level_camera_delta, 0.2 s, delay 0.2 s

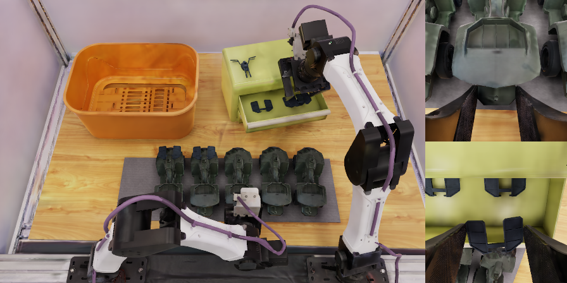R 231 789 626, -9 89 44, 98 1 19, 64. L 62 928 333, -1 41 91, 100 2 1, 42. Camera 969, -1 86 51, 100 1 0

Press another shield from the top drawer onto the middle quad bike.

R457472449500512499486 L500500500500500500487
